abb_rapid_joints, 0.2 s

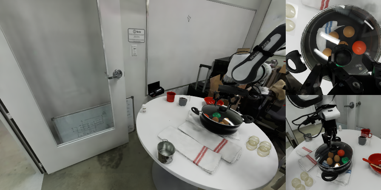R joints -6 38 -4 -122 6 161 56, 547 -110 167, 0 0 -100, 94 34 0, 63. Camera 334 707 582, 72 -53 -45, -59 -81 1
MoveAbsJ [-6.4,38.1,-4.3,-122.1,5.5,161.3,56.0], vmax, fine, tool0;
g_MoveTo 62.8;

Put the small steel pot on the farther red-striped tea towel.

MoveAbsJ [-0.6,33.8,-5.2,-125.8,5.2,160.0,61.5], vmax, fine, tool0;
g_MoveTo 62.1;
